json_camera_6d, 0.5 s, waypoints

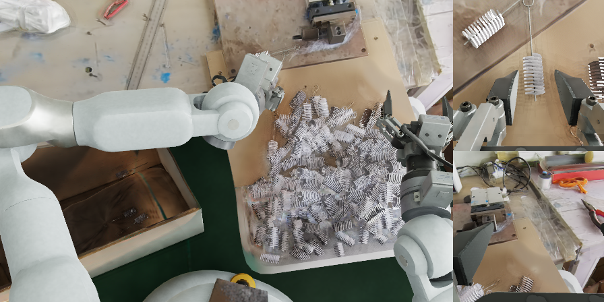R 344 -104 975, 11 -85 51, 99 11 -3, 98. L 96 -141 1150, 32 -26 91, 88 44 -19, 38. Camera 1090, 0 -25 -97
{"right": {"position": [0.344, -0.104, 0.975], "rotation": [0.028, -0.508, -0.861, 0.993, 0.112, -0.034], "gripper": 0.098}, "left": {"position": [0.096, -0.141, 1.150], "rotation": [0.349, -0.859, -0.374, 0.879, 0.439, -0.186], "gripper": 0.038}}

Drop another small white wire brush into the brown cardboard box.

{"right": {"position": [0.344, -0.104, 0.975], "rotation": [0.028, -0.508, -0.861, 0.993, 0.112, -0.034], "gripper": 0.098}, "left": {"position": [0.096, -0.140, 1.152], "rotation": [0.350, -0.860, -0.371, 0.880, 0.438, -0.185], "gripper": 0.032}}
